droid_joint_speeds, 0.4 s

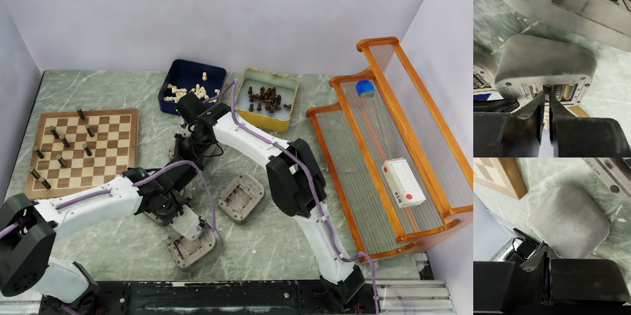R joints 42 135 115 -52 -34 50, 292 115 81, -18 58 -79, -10 -81 -57, 0. L joints -47 85 50 -39 -8 82, 243 135 61, 29 -11 -95, -76 58 -29, 6. Camera -171 -6 968, 51 -5 -86, -2 -100 5

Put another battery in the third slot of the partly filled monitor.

[0.00, 0.00, 0.00, 0.00, 0.00, 0.00, 1.00, 0.06, -0.31, 0.13, -0.28, -0.09, -0.31, 0.93]
